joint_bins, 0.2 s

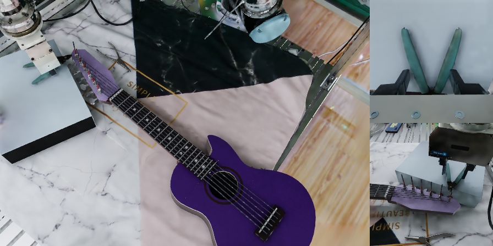R joints -32 -68 81 -99 -91 -13, 578 -237 80, -6 2 -100, -32 -95 0, 53. Camera 795 335 758, -40 -24 -88, -61 79 6

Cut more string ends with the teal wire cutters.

127 128 128 128 128 128 123
